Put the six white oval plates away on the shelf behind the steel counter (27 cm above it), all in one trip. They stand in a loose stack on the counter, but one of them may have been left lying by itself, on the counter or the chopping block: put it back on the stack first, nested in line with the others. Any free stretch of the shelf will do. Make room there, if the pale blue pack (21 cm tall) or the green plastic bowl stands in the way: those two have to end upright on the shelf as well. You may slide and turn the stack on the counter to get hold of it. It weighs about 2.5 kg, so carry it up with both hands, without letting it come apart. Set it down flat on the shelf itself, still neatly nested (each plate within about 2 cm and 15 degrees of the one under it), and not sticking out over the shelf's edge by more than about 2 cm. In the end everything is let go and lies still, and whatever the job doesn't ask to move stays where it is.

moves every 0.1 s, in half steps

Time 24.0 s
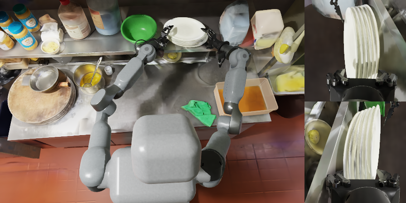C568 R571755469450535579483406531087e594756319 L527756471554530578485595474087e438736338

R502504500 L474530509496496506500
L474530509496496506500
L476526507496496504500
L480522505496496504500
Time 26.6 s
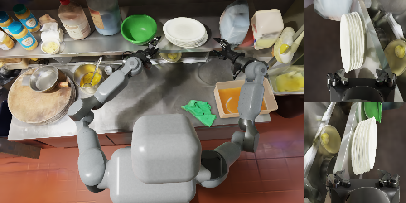C568 R587749445449535579483406530087e611758297 L508754448552533579483594472086e409742327

R509504486 L497490484
R504504494e513492489 L498496494
R498506500e510492495 L502496500
R498506500
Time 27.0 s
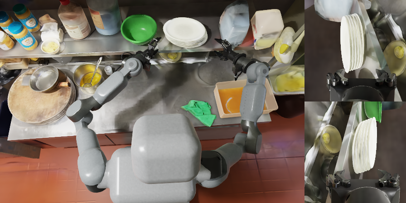C568 R588749443450535579483406530087e613757296 L508753447552533579483594472086e408742326

R498506500 L500496500
R498504500 L500496500
R498504500
R498504500
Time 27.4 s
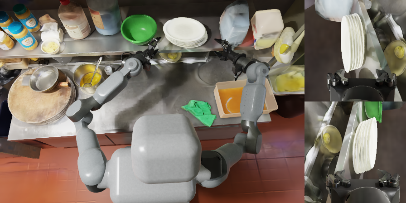C568 R588749443450535579482406531087e613757295 L508753447552533579483594472086e408742326

hold
hold
hold
hold
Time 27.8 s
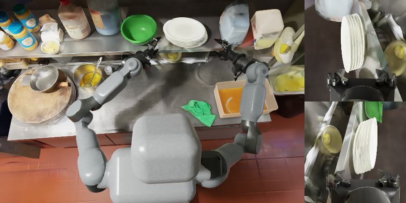C568 R588749443450535579482406531087e613757295 L508753447552533579483594472086e408742326

hold
hold
hold
hold
